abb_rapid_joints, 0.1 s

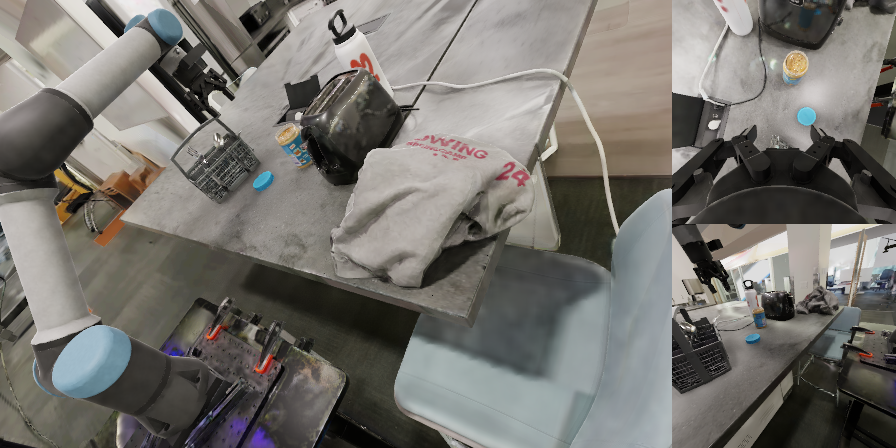R joints -162 -50 51 -88 -103 94, 690 306 242, 3 -23 -97, -97 -23 3, 85. Camera 136 -719 504, 40 70 -60, 47 -71 -52
MoveAbsJ [-162.1,-50.2,50.7,-87.7,-103.1,94.5], vmax, fine, tool0;
g_MoveTo 84.9;

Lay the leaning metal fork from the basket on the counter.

MoveAbsJ [-158.1,-43.9,45.4,-88.1,-104.3,101.5], vmax, fine, tool0;
